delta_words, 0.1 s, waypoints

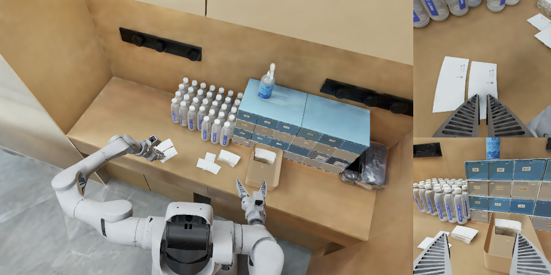R 245 1150 491, 5 36 93, 100 3 -6, 119. L -223 1332 723, 39 87 29, 61 -1 -79, 13. Camera 1351, 2 84 54, 100 -3 0

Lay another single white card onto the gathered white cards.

L right 2 down 1 near 2 tipaway 0 open 1
